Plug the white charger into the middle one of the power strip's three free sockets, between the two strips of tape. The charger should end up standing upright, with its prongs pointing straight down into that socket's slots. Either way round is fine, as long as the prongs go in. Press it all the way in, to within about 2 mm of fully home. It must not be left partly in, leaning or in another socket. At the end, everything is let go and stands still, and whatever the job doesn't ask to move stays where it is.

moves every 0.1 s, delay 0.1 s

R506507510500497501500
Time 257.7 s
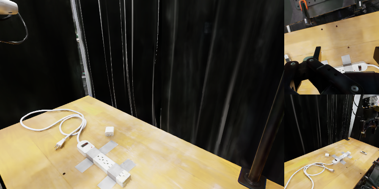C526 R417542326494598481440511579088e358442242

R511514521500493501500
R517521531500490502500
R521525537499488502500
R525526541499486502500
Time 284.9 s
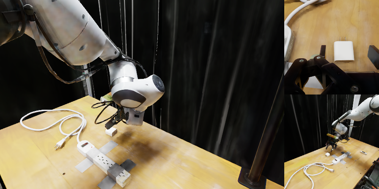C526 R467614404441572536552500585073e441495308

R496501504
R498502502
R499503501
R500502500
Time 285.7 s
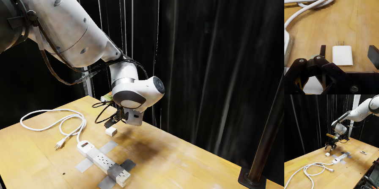C526 R466614406439570537552500585073e441497309

R500500498
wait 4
R499506499
R498513500
R498519500
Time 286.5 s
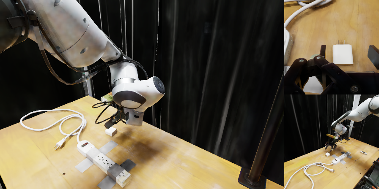C526 R466615405439571536552501585073e441497309

R498525501
R500521502
R503521504
R505519505
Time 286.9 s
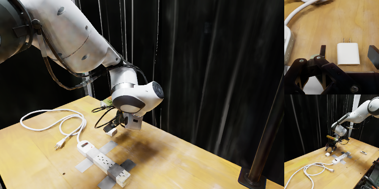C526 R464620404438570535551502586073e441500310

R505518506
R505518506
R505514506
R505514505
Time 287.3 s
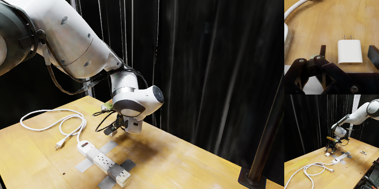C526 R464623404438570535551502586073e442503310

R505514505
R505514505
R505514505
R505513505501502498500
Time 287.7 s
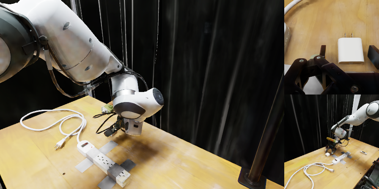C526 R464625404438570535551502586073e442505311

R505511505501502498500
R505509505
R504507505
R504506505
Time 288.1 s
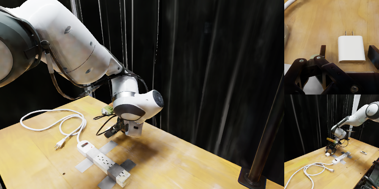C526 R464627404438570536551502586073e442506311

R503505504
R501504503
R500502502
hold
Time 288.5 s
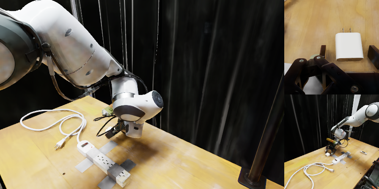C526 R465628405440571536552501585073e442507311

R500499502
R500498501
hold
hold
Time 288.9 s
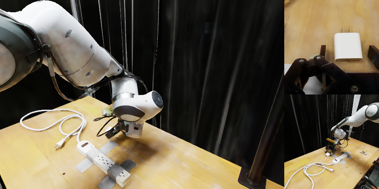C526 R465629405440571537552500585073e442507311

hold
hold
R500499499500500500460
R500499499500500500460
R499500499500500500460
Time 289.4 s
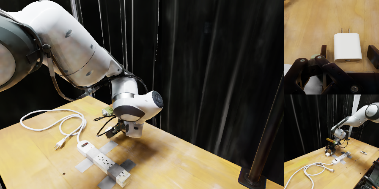C526 R465628406440571537552500585066e442507311

R499500499500500500460
R499500499500500500460
R499500499500500500460
R499500499500500500460
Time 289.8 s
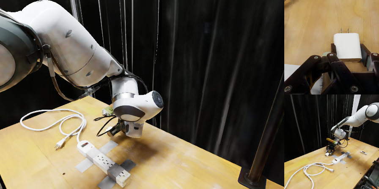C526 R466628406440571537553500585042e442507311

R499500499500500500460
hold
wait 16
R500487498
R500473498
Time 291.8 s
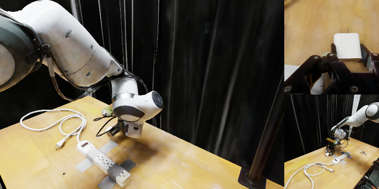C526 R465628405440571537553500585042e442506311

R502464495496500493490
R504457492492501487490
R503457487488502482490
R501460480484502478490
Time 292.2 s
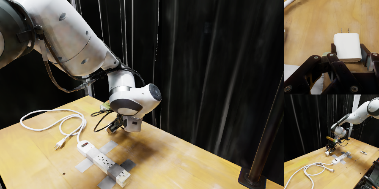C526 R466622405445575536553498585042e440498311

R500464475482503477490
R500467471481503477490
R501470468482504477490
R503473467483504477490
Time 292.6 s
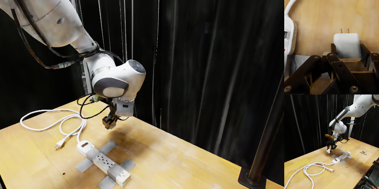C526 R466614400463590524553499585042e429481313

R504475467483505477490
R504476468484505477490
R504477470484505477490
R503478471485504477490
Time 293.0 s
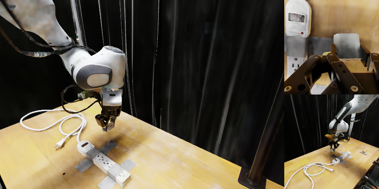C526 R467610389485599508555501584042e417470315

R504479472485504477490
R504481474486504476490
R505482475486504476490
R505483476487504476490
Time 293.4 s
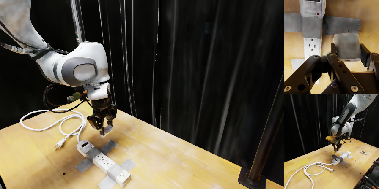C526 R467607377511599489557503582042e402465318

R506484478487504477490
R507485479487503476490
R509486480486503476490
R510489480486503476490
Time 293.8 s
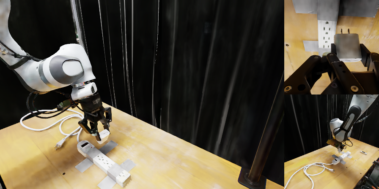C526 R466605368528593476559503581042e392464320

R511492481485503475490
R513494484485503475490
R514494494489502480490
R514497503493501484490
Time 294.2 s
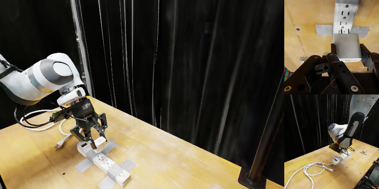C526 R466606357544581462562504579042e381466324

R515499508496500488490
R516499510497500489490
R515498512498500490490
R514497514499499491490
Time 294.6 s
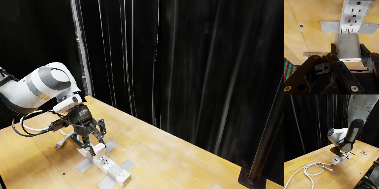C526 R466609353549576457563504578042e377471328

R513497517499499491490
R513497518499499492490
R513497518499499492490
R513496520500499492490
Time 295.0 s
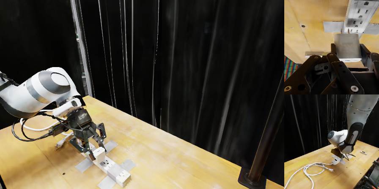C526 R466611350550574455563504577042e376473329

R513494522501498493490
R512492525501498493490
R512491526501498493490
R512490526502498493490
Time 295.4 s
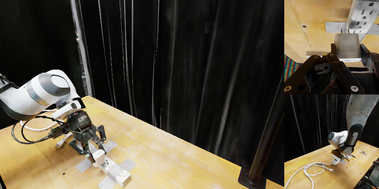C526 R466612349551573454564505577042e375475330

R513490526502498494490
R511491523501498495490
R508494517500499496490
R505496509
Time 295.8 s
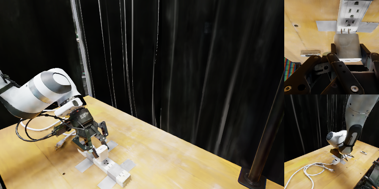C526 R469611354554571456562501578042e375476331

R502498503
hold
R499499498
R499499498
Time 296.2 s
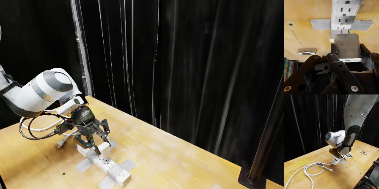C526 R470610356556570455562500578042e374477332

R499499499
hold
R498500499
R498500499
R498500499
R498500499
R498500499
R499502498
R500505497
R500506497
R500508497
R500511498
R500513498
R500514499
R500513500
R500511502
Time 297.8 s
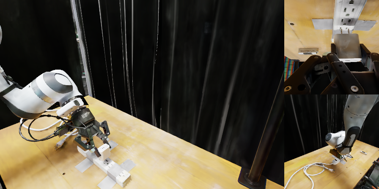C526 R470611355556569454562501578042e374478332

R500510503
R501509503
R501508503
R501506502
